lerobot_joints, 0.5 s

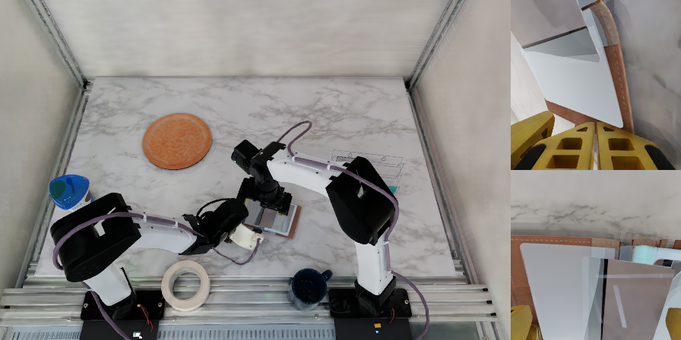R joints 46 113 79 -55 -2 61, 255 -43 28, -1 3 -100, -29 -96 -3, 88. L joints -57 95 34 11 -21 76, 239 25 13, 60 -33 -72, -57 46 -68, 0. Camera -164 -6 944, 51 -2 -86, -1 -100 1
{"right_j1.pos": 46.1, "right_j2.pos": 113.2, "right_j3.pos": 79.4, "right_j4.pos": -54.9, "right_j5.pos": -1.7, "right_j6.pos": 60.6, "right_grip.pos": 94, "left_j1.pos": -57.4, "left_j2.pos": 94.7, "left_j3.pos": 33.8, "left_j4.pos": 11.2, "left_j5.pos": -20.9, "left_j6.pos": 75.5, "left_grip.pos": 0}

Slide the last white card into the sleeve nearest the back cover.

{"right_j1.pos": 46.2, "right_j2.pos": 113.3, "right_j3.pos": 79.6, "right_j4.pos": -55.1, "right_j5.pos": -1.6, "right_j6.pos": 60.7, "right_grip.pos": 86, "left_j1.pos": -57.7, "left_j2.pos": 95.4, "left_j3.pos": 33.0, "left_j4.pos": 9.1, "left_j5.pos": -19.2, "left_j6.pos": 75.6, "left_grip.pos": 0}
